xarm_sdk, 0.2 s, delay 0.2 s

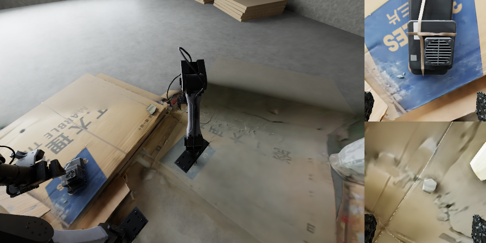R 247 -483 62, 0 1 -100, -73 -68 0, 85. L 335 258 250, 11 -5 -99, -34 -94 1, 94. Camera -120 1 795, 36 -42 -83, -76 -65 0
right.set_servo_cartesian([247.3, -483.1, 61.6, -179.9, 0.4, -46.8])
right.set_gripper_position(769)
left.set_servo_cartesian([335.5, 257.6, 250.1, 179.5, -7.2, -20.0])
left.set_gripper_position(850)

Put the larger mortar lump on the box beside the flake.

right.set_servo_cartesian([248.4, -489.2, 49.2, -179.8, 1.0, -46.3])
right.set_gripper_position(406)
left.set_servo_cartesian([335.5, 257.6, 250.1, 179.4, -7.2, -20.0])
